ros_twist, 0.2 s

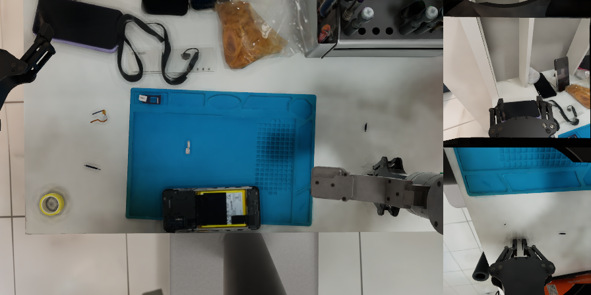R 242 -189 12, 0 0 -100, 100 -6 0, 12. L 463 326 160, 92 -26 -29, -26 -96 4, 72. Camera 306 60 618, -1 1 -100, -1 -100 -1

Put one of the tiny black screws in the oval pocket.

right_twist: {linear: {x: 0.001, y: 0.003, z: -0.012}, angular: {x: -0.01, y: -0.01, z: 0.01}}
right_gripper: {position: 0.011}
left_twist: {linear: {x: 0.000, y: 0.000, z: 0.000}, angular: {x: 0.00, y: 0.00, z: 0.00}}
left_gripper: {position: 0.072}
